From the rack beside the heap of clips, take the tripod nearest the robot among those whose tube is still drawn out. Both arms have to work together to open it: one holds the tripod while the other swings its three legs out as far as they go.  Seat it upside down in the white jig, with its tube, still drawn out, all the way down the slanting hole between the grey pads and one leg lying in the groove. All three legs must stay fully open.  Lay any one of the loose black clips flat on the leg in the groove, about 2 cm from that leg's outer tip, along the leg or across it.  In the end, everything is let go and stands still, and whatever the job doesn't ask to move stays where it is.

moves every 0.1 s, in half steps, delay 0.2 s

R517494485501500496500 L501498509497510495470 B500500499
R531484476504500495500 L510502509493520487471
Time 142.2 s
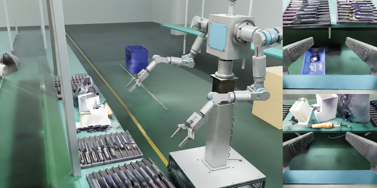C520 R471694795430568477469500595093e607647841 L546712610432570477468500595089e683649646 E500545

R559474452506500489500 L510498520490534480480
R583468436505500483500 L513496533487546475500
R591464426505500483500 L512494535486552472500
R590464428507500483500 L513494533484552472500
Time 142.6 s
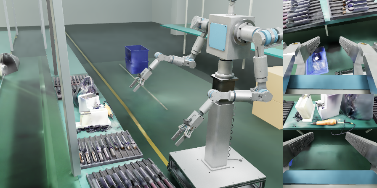C520 R483691786436574479469501595093e608648835 L547712616437577488492508599062e681646635 E500545

R591464426507500483500 L511492533484550472500
R589462425505500483500 L512492535486550472500
R591464426505500483500 L508488534486552472500
R589462425505500483500 L508490534484552470500
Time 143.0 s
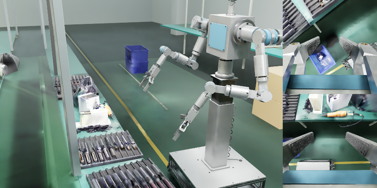C520 R506683768448584483469501595093e610646819 L550709628455589503539517590063e666637616 E500545

R583464430505500483500 L506488533484550472500
R577468436507500485500 L508488534486550472500
R552476456505500491500e472486474 L507490536486550472500
R532484472502500494500e465492497 L506490535486550472500
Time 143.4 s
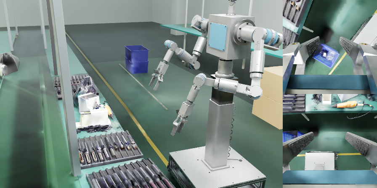C520 R524676753459590486469501595093e608642808 L552708638477597506575514565063e647627612 E500545

R509492492 L506490535487548475500
R497496501 L504488533488544477500
R492498504 L504492520491528482500
R492500504e473500519 L499494508493516489500
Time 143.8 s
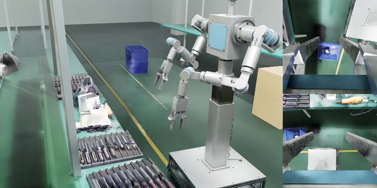C520 R527675750461591486469501595093e605641806 L554707645495600502593504537063e633621616 E500545

R494500505e475500519 L501500498497506495500
R492498506 L501502492
R496498501 L500502492
L502502492
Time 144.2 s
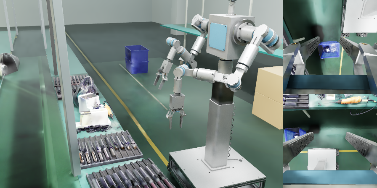C520 R527675751460591487469500595093e603641808 L553706648499600500596500529063e625617620 E500545

L502500492
L501502490
L500502494
hold
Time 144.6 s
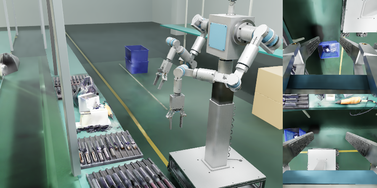C520 R526675751460591487470501595093e603641808 L553706648500600500596500529063e625617620 E500545

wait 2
B505500500
B510500500
B515500500
B518500500
B519500500
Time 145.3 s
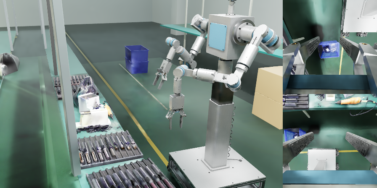C520 R525675751460591487470501595093e601641807 L552706647500600500596500529063e624617619 E500545

B519500500
B519500500
B519500500
B520500500
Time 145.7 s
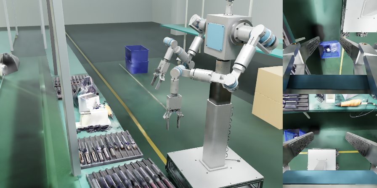C520 R521675749460591487470501595093e597641806 L548706646500600500596500529063e620617618 E500545

B520500500
B520500500
B519500500
B519500500
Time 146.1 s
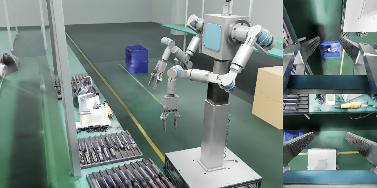C520 R515675748460591487470501595093e591641804 L542706644500600500596500529063e614617616 E500545

B519500500
B519500500
B519500500
B519500500
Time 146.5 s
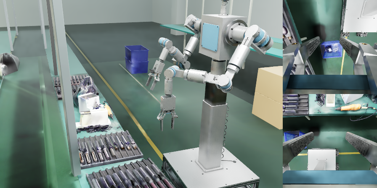C520 R511675746460591487470501595093e587641803 L538706643500600500596500529063e610617615 E500545

B519500500
B520500500
B520500500
B520500500
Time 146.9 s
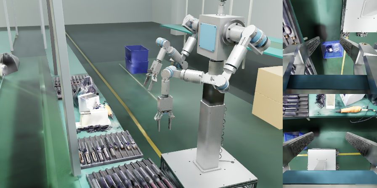C520 R506675745460591487470501595093e583641801 L533706641500600500596500529063e606617613 E500545

B519500500
B519500500
B519500500
B519500500
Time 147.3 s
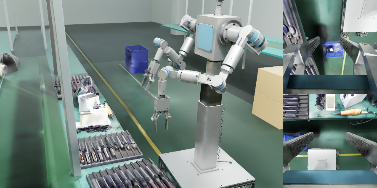C520 R502675743460591487470501595093e578641800 L529706640500600500596500529063e601617612 E500545

B520500500
B520500500
B520500500
B519500500
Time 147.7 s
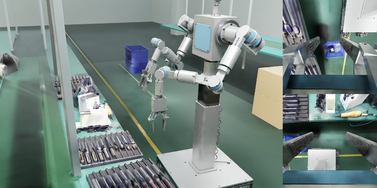C520 R497675742460591487470501595093e573641798 L524706638500600500596500529063e596617610 E500545

B519500500
B519500500
B519500500
B519500500
